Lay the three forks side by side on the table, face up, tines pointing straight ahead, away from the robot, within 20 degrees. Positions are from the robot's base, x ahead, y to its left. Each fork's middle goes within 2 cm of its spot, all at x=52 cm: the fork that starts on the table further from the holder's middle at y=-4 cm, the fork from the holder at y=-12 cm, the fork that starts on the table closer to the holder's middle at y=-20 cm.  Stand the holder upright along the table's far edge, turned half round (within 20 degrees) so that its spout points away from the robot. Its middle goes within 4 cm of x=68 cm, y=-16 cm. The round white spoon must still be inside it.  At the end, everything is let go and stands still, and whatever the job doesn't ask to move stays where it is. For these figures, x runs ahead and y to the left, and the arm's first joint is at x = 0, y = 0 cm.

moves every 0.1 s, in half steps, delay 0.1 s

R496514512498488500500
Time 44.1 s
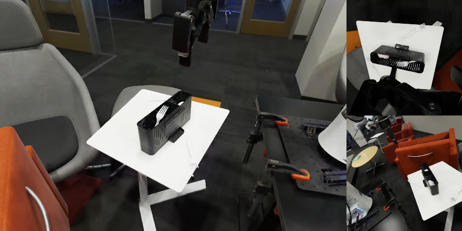C538 R511544353502597522456521412088e622438343

R492528522496478500500
R486546538494464500500
R483560552492454500500
R481568558492448498500
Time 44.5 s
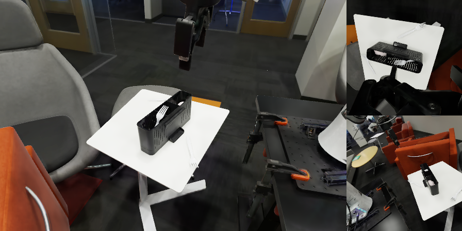C538 R509549357499598520468518407088e621437344

R479570560492444498500
R477570560494442498500
R477570560494442498500
R477570560494442496500
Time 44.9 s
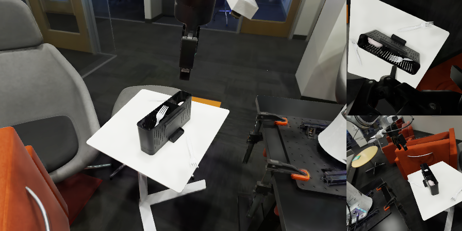C538 R507559365495599515495514401088e614438348

R477570560494442496500
R475570560492444496500
R473570558492444496500
R471568558490444496500
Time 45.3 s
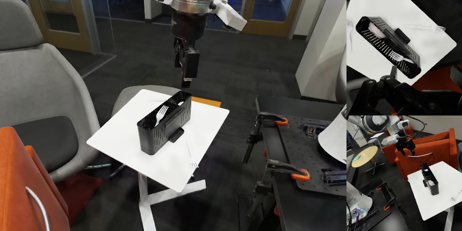C538 R505570373494599510524511404088e606439352

R467568558492444496500
R463568560492444494500
R461568560492444494500
R459570559492444494500
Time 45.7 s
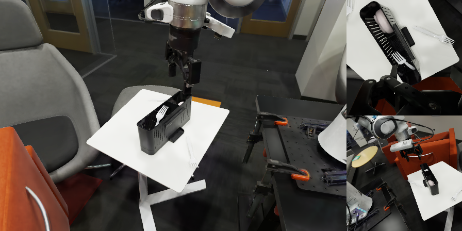C538 R504580381495600505551507414088e596442356

R459566557494448496500
R463552546494462496500
R465544540496468498500
R468536534496470498500
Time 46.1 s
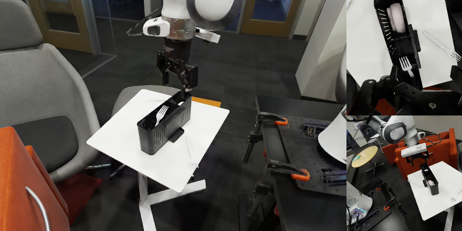C538 R501589388498600502569503427088e587446361

R470530530496472500500
R472526526496476500500
R474522522496480500500
R474518518496484500500
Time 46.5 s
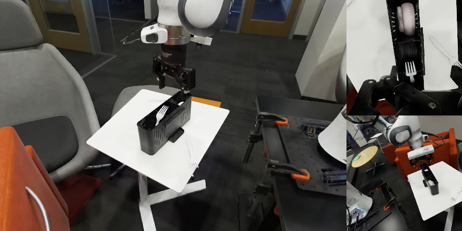C538 R500593392500600502577501436088e582448364

R476516516496486500500
R478514516496486500500
R480514516496486500500
R482512514496488500500
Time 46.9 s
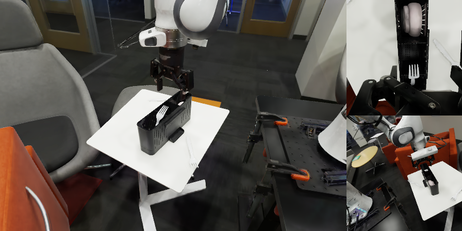C538 R499595394500600501581500442088e579450366

R484508512498492500500
R484504508
R484500506
R486498506
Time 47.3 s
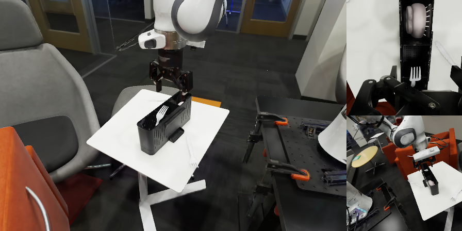C538 R498596394501600501582500443088e578451366

R486498506
R488498506
R490498504
R494500504
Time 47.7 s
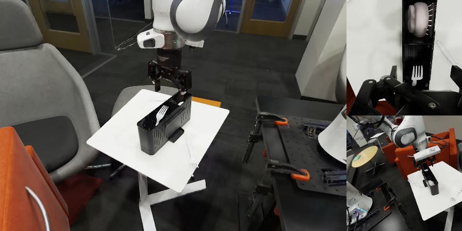C538 R496596395500600501583501444088e578451367

hold
hold
hold
R502498498
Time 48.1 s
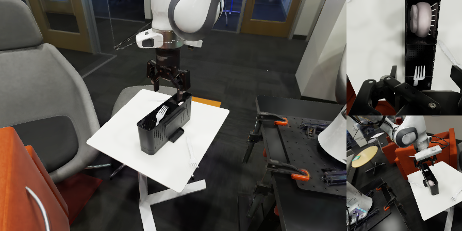C538 R496596395500600500583500444088e577452367

hold
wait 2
R502524500
R504552504
R502570504
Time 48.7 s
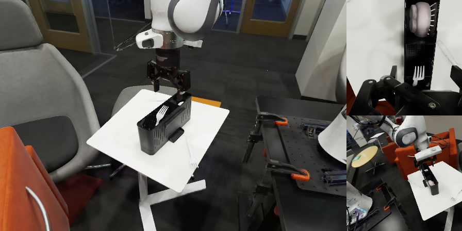C538 R497598395501600500583499445088e576453368

R498580506
R492568508
R490554508
R488534510
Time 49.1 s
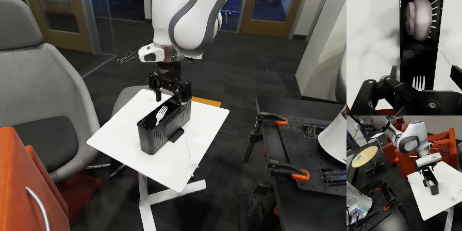C538 R498609394502600498583497444088e571457370

R490518510
R490510510
R492506510
R492506510504500504490
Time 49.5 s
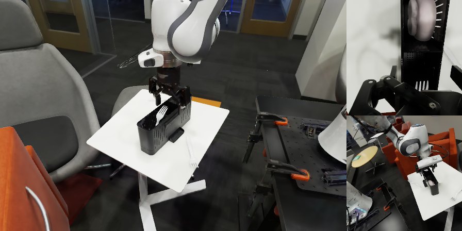C538 R497610394502600498583497444088e570459371

R494506510504500504490
R494506510504500504460
R494506508504500504460
R494506508504500504460
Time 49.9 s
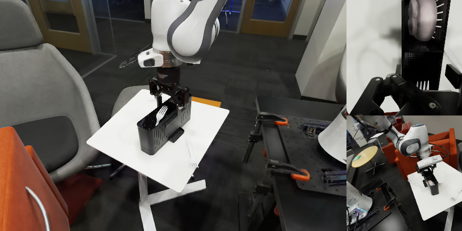C538 R497610395501600499583498444063e570459371

R498506508504500504460
R500506506502500502460
R502506506502500502460
R502506506502500502460
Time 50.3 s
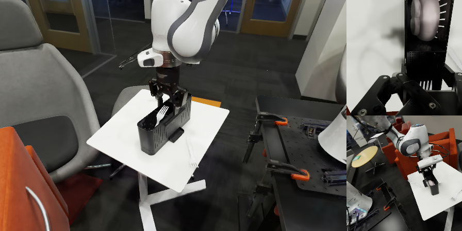C538 R496610395501600499583499444060e570459371

R502506504
R504506504
R504506502
R504506502
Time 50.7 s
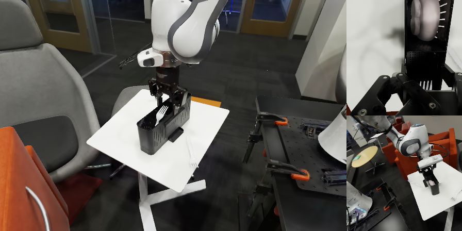C538 R496610395500600500583500445060e570459371

R506482502
R506458502
R506440500
R506422498
R506428494
R512440488
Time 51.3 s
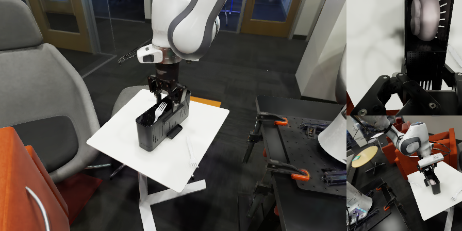C538 R495606397498600501583502444060e571457371

R516454486
R520466484
R518470484
R518470484
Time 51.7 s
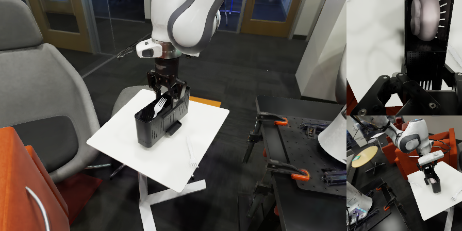C538 R495604397499600501583501445060e574455370

R514470486
R508476490
R506486494
R502496498
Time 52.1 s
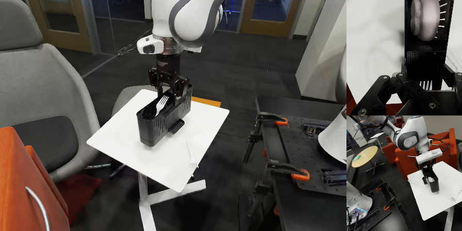C538 R497600396500600500584500445060e576454369

R500504500
R498508500
R496506500
R494506500
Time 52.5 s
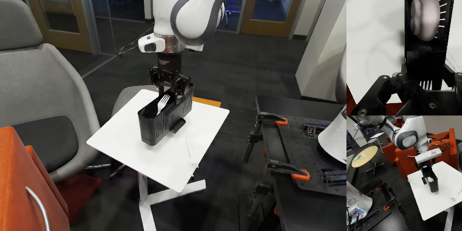C538 R498600396500600500583500445060e576453369

R494506500
R494506500
R494506500
R494506500
R492504500
R492502502
R492500502
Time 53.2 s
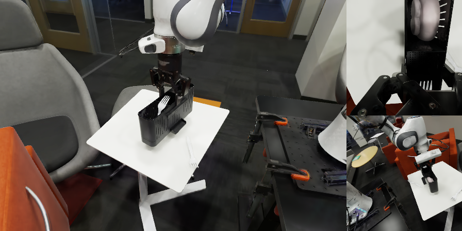C538 R498600395501600500583499444060e576453369

R492500502
R494500502
R496500500
hold
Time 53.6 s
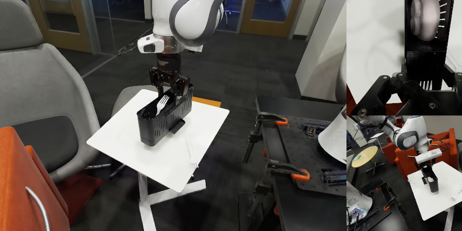C538 R497600396500600500583500444060e576453369

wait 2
R500500500500516500490
R500500500500532500490
R500500500500560500490
R500500502502580500490
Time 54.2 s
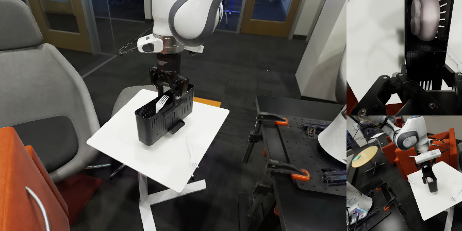C538 R496600395500600499571499429060e575453368

R502500502502602498490
R502500502502616498490
R502500502502626498490
R502500504502630498490
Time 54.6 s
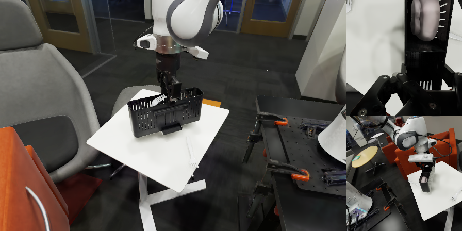C538 R496600395500600499519499402060e574453366

R504500504502630498490
R504500506502632498490
R504500506502632498490
R504500506502632498490
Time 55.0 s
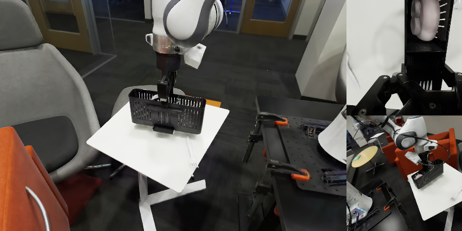C538 R496600395500600498452499412060e573454362

R504500504502632498490
R504500504502632498490
R504500504502620498490
R506500504502608498490
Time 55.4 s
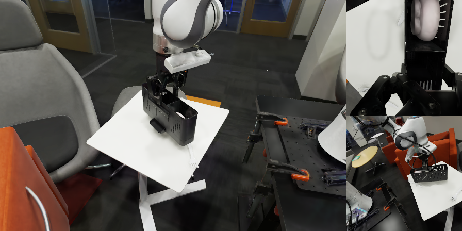C538 R496600395499600499409499460060e571454359

R478500518502584498490
R452500529502566498490
R440500535502548498490
R429502539502540496490
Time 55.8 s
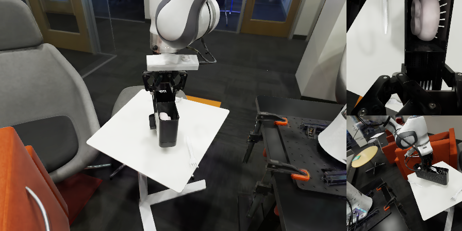C538 R490600397498600500401498490060e569456357

R423504541500540494490
R427506539500536494490
R421506541500536494490
R419506541500538494490
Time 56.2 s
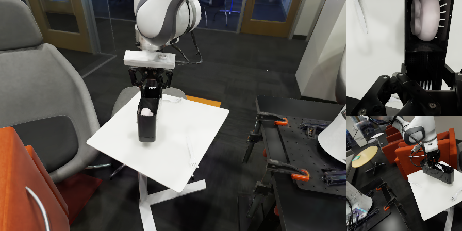C538 R479600402497600500400497509060e562462358

R425504539500536494490
R423508541500534494490
R427512541500532494490
R433514539500530494490
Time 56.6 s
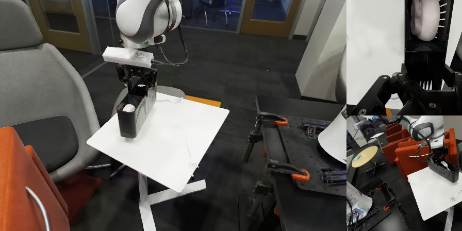C538 R466601407498600500404498528060e555470359

R452512533500524494490
R470520526500516494490
R484526520498510494490
R492528516498508494490
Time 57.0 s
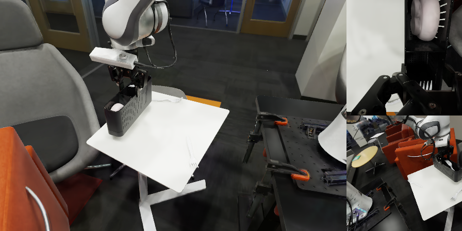C538 R461604409498600501406498535060e551476359

R496524514498506494490
R498514510498504496490
R498510508
R500508506
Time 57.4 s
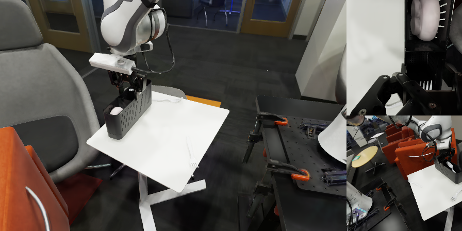C538 R461608410499600501407499536060e549480360

R500510506
R500514504
R500512504
R500508506
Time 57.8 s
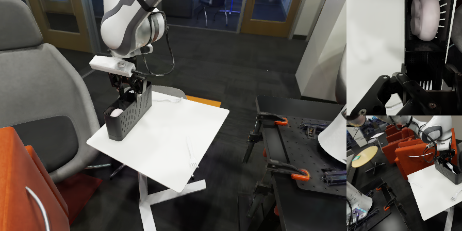C538 R461610410499600500407499536060e549481360

R500502506
R500502506
R500502506
R500502506
R502502506
R502502504
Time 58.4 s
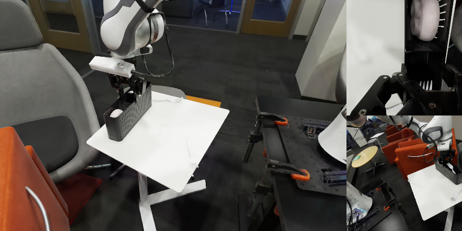C538 R460610411499600500407499537060e549481361

R504502500
R504502498
R504502498
R504502498
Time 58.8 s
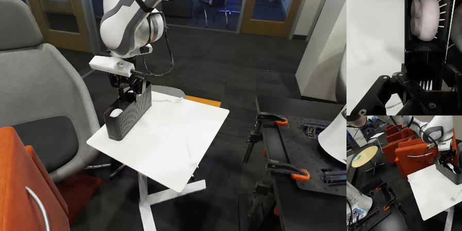C538 R460610411499600500407499537060e548482361

R504502498
R504502498
R504502498
R504502498
R504502498
R504502498
R504502498
R504502498
R504502498
R504502498
R504502498
R504502498
R504502498
R504502498
R504502498502500498520
R504500498502500498520
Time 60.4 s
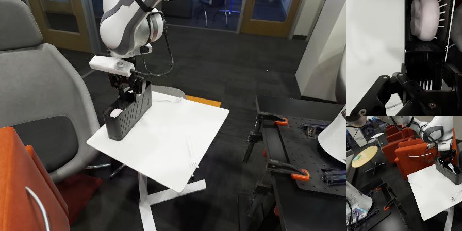C538 R460610411499600500407500537060e548482361

R504478498502500498520
R498452502502500502512
R494430508514500498500
R496412512526500492500
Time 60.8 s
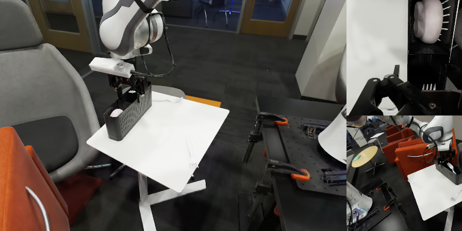C538 R461609410502600500407502537080e548481359

R496422512540500489500
R494440508546498487500
R494460506550498485500
R496472512550498485500
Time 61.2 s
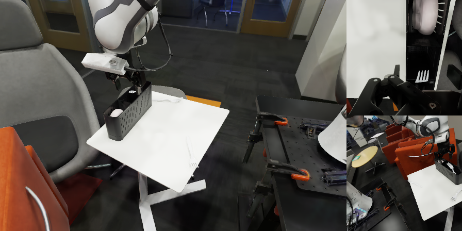C538 R461601410510598519407502537080e549480351

R494480520552498485468
R490482524552498485468
R484480524546498489471
R478480522538498492482
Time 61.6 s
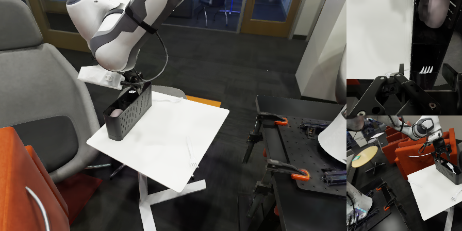C538 R463600410520588543408503538052e547484341

R476480522526498496492
R476480520516498500500
R478478520508496502500
R480478518506496502500
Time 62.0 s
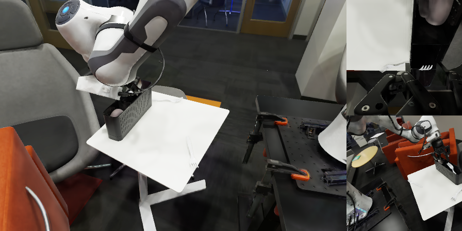C538 R463601411522584549408502539048e545488337

R480478514504496502500
R480478512
R482484508
R490490506
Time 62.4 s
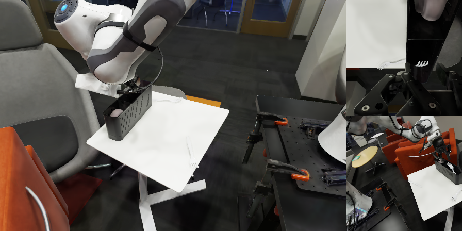C538 R461598412521584550407500538048e545488337

R496496502
R500500502
hold
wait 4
R502512504
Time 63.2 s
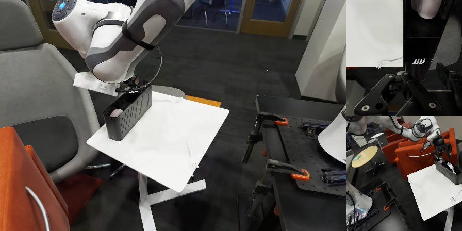C538 R461598413521584551407500537048e545488337

R504524508
R504534510
R504538512
R498532506
